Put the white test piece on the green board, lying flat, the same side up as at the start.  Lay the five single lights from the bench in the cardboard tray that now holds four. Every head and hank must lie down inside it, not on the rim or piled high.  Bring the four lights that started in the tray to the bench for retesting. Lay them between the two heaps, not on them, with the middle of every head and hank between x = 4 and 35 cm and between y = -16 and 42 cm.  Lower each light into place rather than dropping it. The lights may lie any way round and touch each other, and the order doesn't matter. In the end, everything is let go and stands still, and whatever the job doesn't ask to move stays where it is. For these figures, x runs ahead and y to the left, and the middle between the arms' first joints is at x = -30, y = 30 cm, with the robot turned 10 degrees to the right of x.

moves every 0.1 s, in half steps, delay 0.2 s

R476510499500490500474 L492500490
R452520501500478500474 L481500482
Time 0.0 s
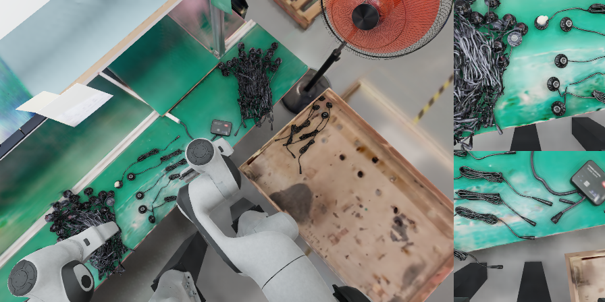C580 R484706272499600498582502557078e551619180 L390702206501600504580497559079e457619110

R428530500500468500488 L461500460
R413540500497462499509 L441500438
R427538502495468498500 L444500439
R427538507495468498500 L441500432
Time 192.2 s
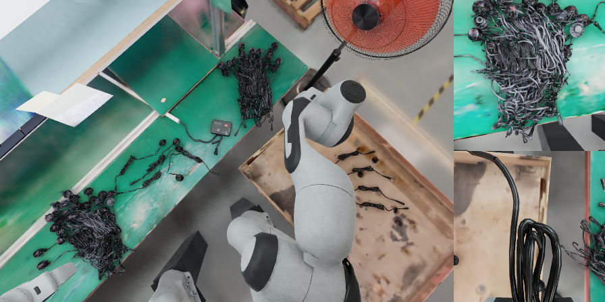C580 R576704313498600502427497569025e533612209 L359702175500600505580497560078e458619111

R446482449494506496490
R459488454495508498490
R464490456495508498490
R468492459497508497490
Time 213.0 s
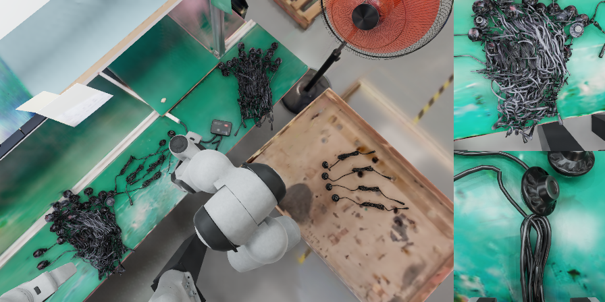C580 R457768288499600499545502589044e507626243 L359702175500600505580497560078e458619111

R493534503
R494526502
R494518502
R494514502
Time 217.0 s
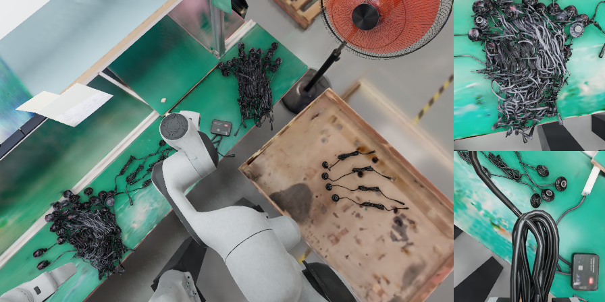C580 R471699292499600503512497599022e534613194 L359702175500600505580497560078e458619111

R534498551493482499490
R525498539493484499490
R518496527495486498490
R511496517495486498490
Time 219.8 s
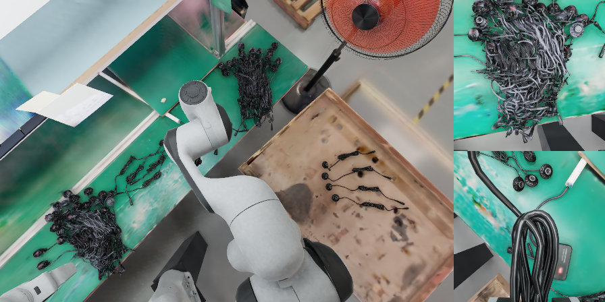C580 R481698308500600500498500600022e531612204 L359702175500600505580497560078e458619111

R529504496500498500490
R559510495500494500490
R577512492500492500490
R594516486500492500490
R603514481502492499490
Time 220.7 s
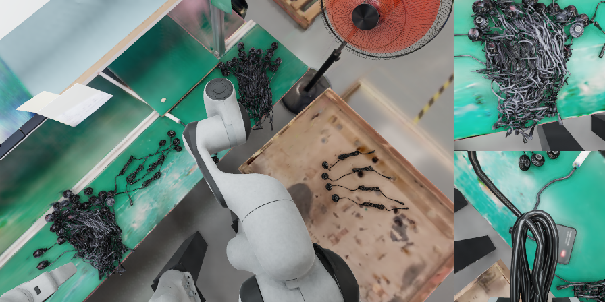C580 R499701309499600496492503600022e534612202 L359702175500600505580497560078e458619111

R603516476507488497490
R604516478507488497490
R602518479510490498490
R600520480510490498490
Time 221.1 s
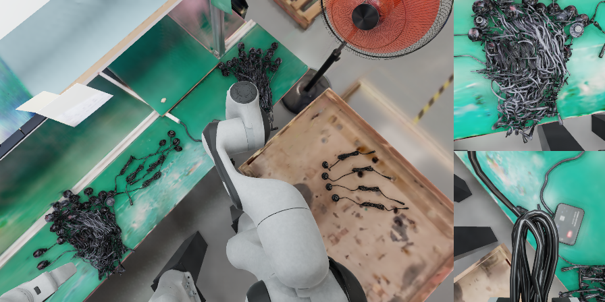C580 R514703307499600496487504599022e537613198 L359702175500600505580497560078e458619111

R600524480508488499490
R597526479507488497490
R595530479507488497490
R592534481507488497490
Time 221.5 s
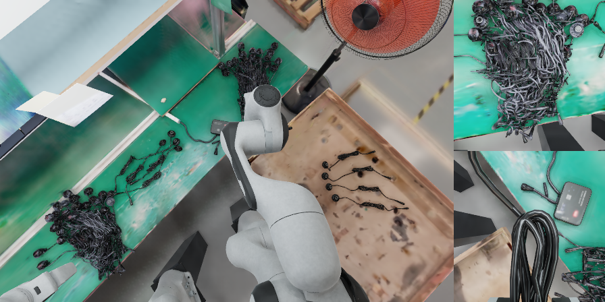C580 R529706306499600496482504598022e539613196 L359702175500600505580497560078e458619111

R589538480508488499490
R585544481507488497490
R586550483507488497490
R583554485506488498490
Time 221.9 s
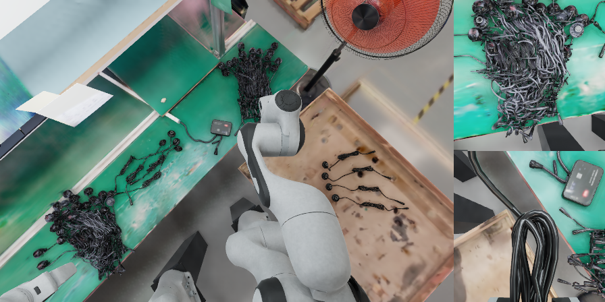C580 R543710305498600497478502597022e541613195 L359702175500600505580497560078e458619111

R580562488505486496490
R579570493504486494490
R576576496502488495490
R575582497502488495490
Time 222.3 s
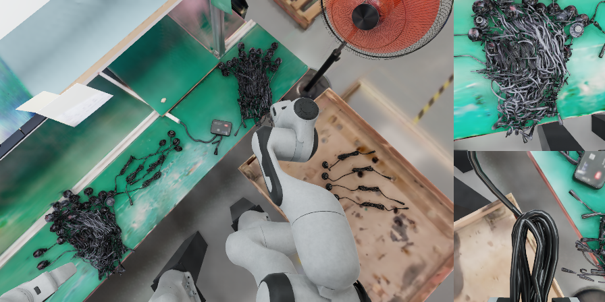C580 R555716303497600499473500596022e542613197 L359702175500600505580497560078e458619111

R575584497502488495490
R570584496502488495490
R568586495500488496490
R566586496500488496490
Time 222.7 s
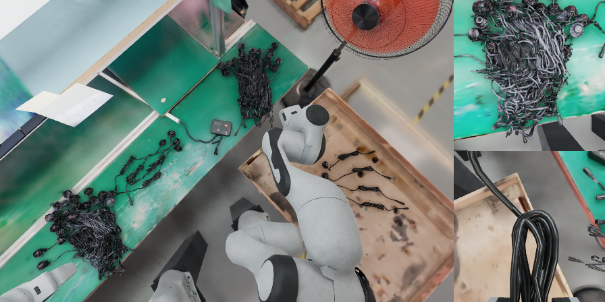C580 R566726302498600499468500595022e542613205 L359702175500600505580497560078e458619111

R562586498501488497490
R562588502501490497490
R561588507500490496490
R563588510500492494490
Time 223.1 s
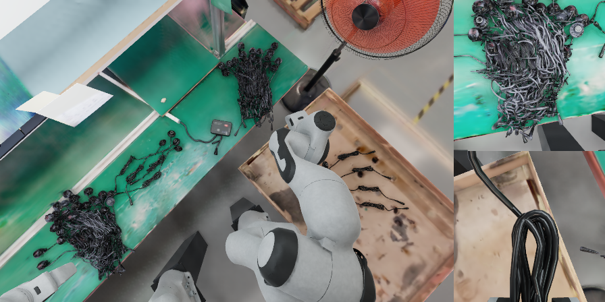C580 R576737301497600500463499593022e542614216 L359702175500600505580497560078e458619111

R562590517500494494490
R562592519497496493490
R562592519497496493490
R559596523497498493490
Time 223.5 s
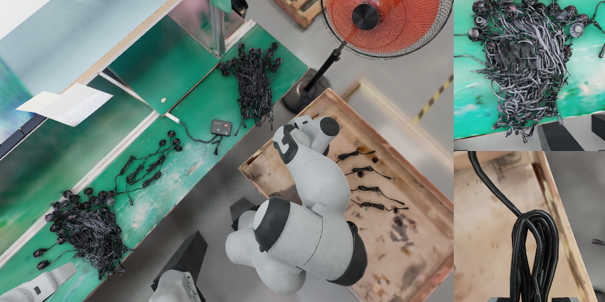C580 R583749301496600501460498592022e540617231 L359702175500600505580497560078e458619111

R557598526497498493490
R555596527499498492490
R553598528500498494490
R553598528500498494490
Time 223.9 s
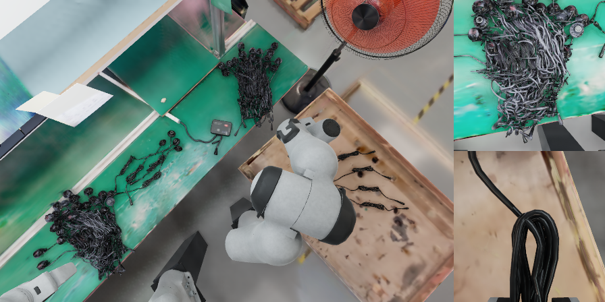C580 R591761303497600500460499592022e541624247 L359702175500600505580497560078e458619111

R551594528
R553594528
R551594528
R543578525
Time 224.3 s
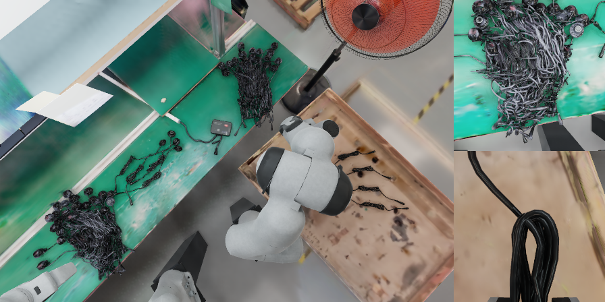C580 R597775306497600499460500592022e546634258 L359702175500600505580497560078e458619111

R544580527
R544582527
R539570527502498495490
R539566525502498495490
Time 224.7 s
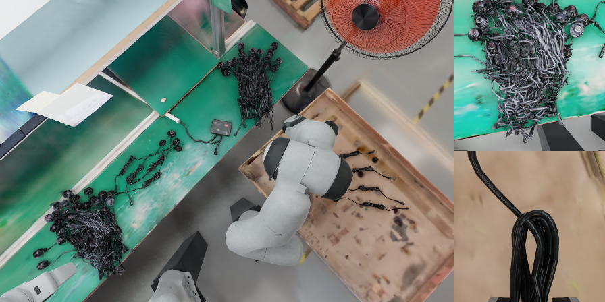C580 R602786308497600498460500592022e552643266 L359702175500600505580497560078e458619111

R536562524502498495490
R536558524502498495490
R535558522501498493490
R535554522501500493490
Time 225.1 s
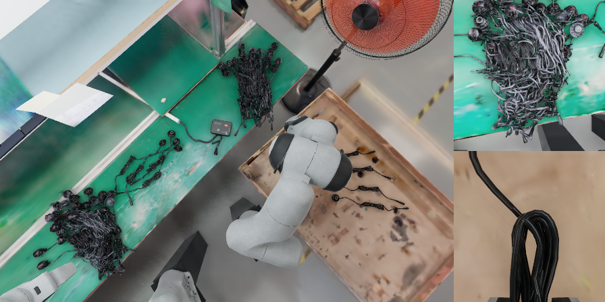C580 R606795310497600498460500592022e557651270 L359702175500600505580497560078e458619111

R533552521503498492490
R525542518504498494490
R517532515504498494490
R514518512502498495526
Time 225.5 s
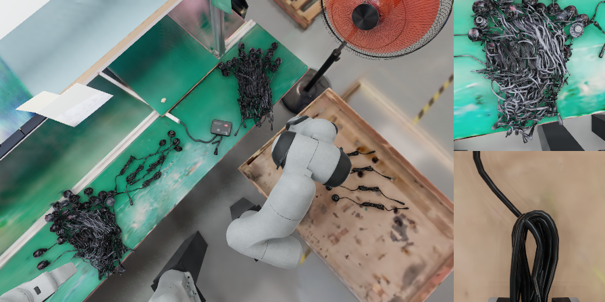C580 R610802312497600498460501592022e560657272 L359702175500600505580497560078e458619111

R511508511502498495526
R508502510502498495521
R508500510502498495500
R508502508502498495500
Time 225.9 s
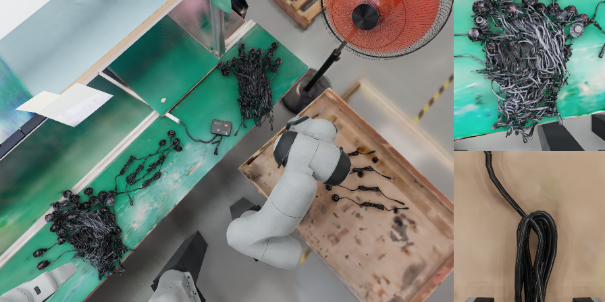C580 R611804312497600498460500592049e562660273 L359702175500600505580497560078e458619111

R507502506502498495500
R507502506502498495500
R503504503
R501504502
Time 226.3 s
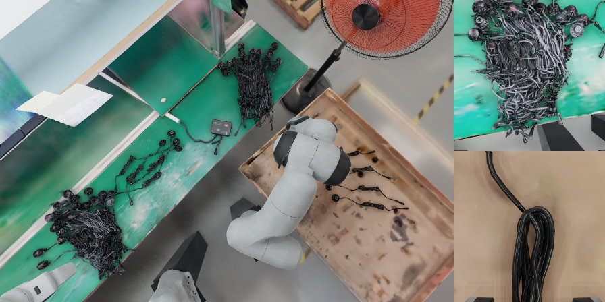C580 R611804313498600499459500591047e562660273 L359702175500600505580497560078e458619111

R498460501
R500418500
R497374493
R490338482
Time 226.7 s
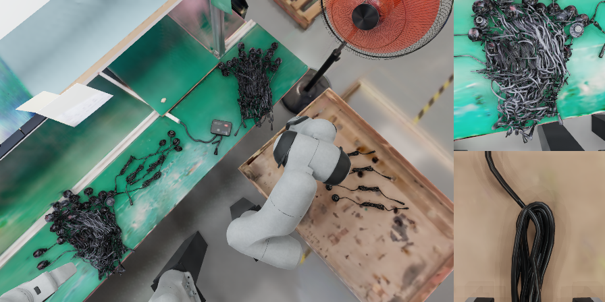C580 R612803314500600500459500591047e561658273 L359702175500600505580497560078e458619111

R479362472
R468358455495502504500
R461360443493504505500
R458352431493504503500
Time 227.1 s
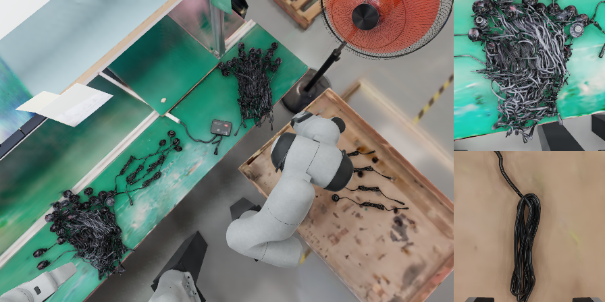C580 R615786316501600503457498590047e556648267 L359702175500600505580497560078e458619111

R456340427493506505500
R457376438494506507500
R454378437496506506500
R455380434496504506500
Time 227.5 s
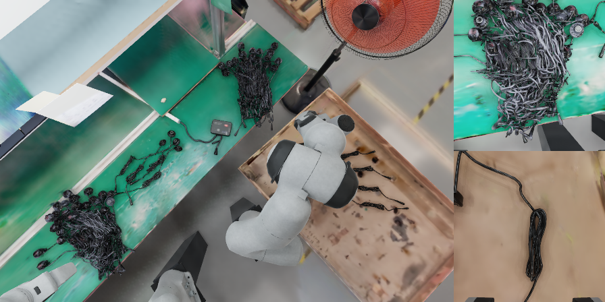C580 R614767311502600501458500591047e551635258 L359702175500600505580497560078e458619111

R460410441495504504500
R462438451496504506500
R464468461496504506500
R468488466493504505500
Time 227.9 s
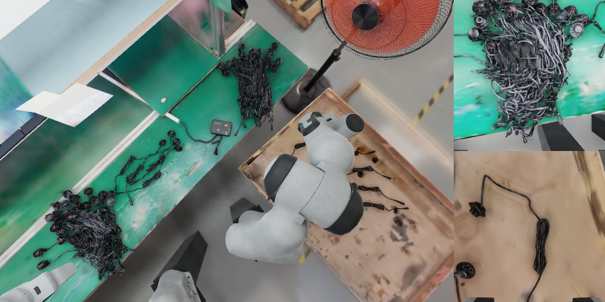C580 R612753307502600502457499590047e548626248 L359702175500600505580497560078e458619111

R472496470493504505500
R473496472493504505500
R477492477495504504500
R485488485
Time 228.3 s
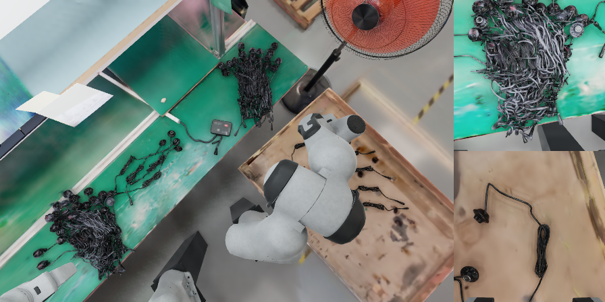C580 R610753305501600500458500591047e547624245 L359702175500600505580497560078e458619111

R492488490
R497490497
hold
hold
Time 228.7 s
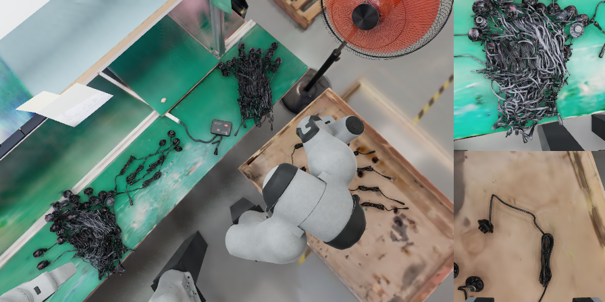C580 R608752302499600499459500591047e546623243 L359702175500600505580497560078e458619111

R503506503
R503506503
R503506503
R503506503
R503506503
R503506503
R503506503
R503506503
R503506503
R503506503
R503504503
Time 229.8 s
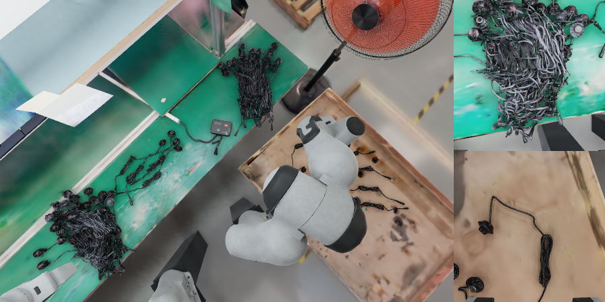C580 R608751302499600499459500591047e546622242 L359702175500600505580497560078e458619111

R504502505
R505500507
R505498507
R504498505
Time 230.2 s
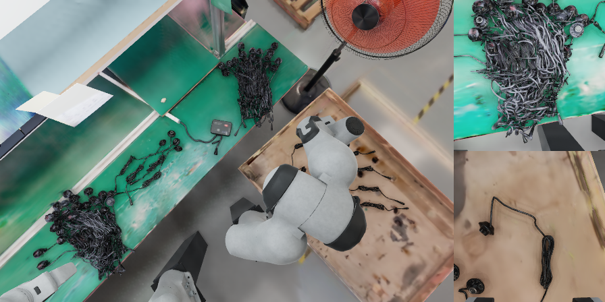C580 R608752302499600499459501591047e546623242 L359702175500600505580497560078e458619111

R503500503
R502500499
hold
hold
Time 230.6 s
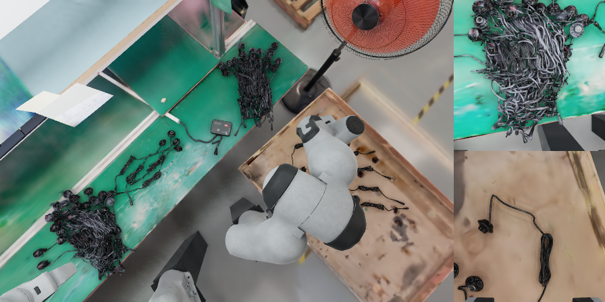C580 R608752303499600499459501591047e546623243 L359702175500600505580497560078e458619111

hold
hold
hold
hold
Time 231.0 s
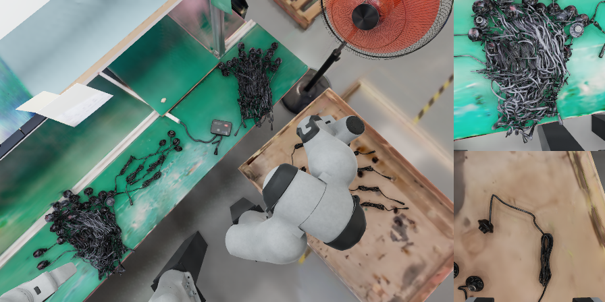C580 R608752303499600499459501591047e546623243 L359702175500600505580497560078e458619111

hold
hold
hold
hold
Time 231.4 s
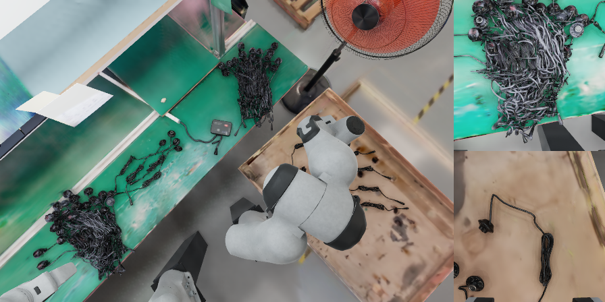C580 R608752303499600499459501591047e546623243 L359702175500600505580497560078e458619111

hold
hold
hold
hold
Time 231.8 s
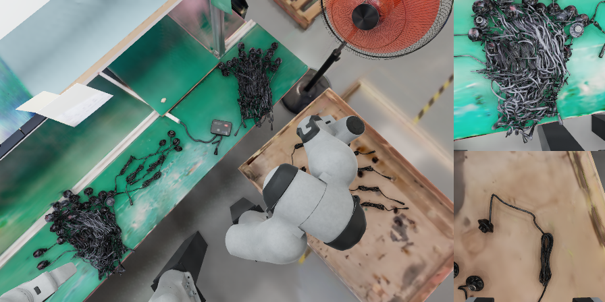C580 R608752303500600499459501591047e546623243 L359702175500600505580497560078e458619111

done
